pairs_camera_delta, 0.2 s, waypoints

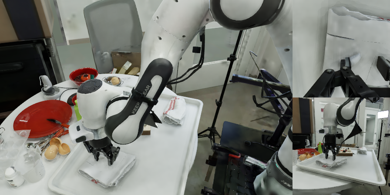R -157 236 782, 0 78 62, 94 22 -27, 46. Camera 701, 0 -79 -62

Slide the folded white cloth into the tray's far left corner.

position x=+1 y=+10 z=+2 rotation rx=-0.7 ry=-0.2 rz=-0.8 grip=-1
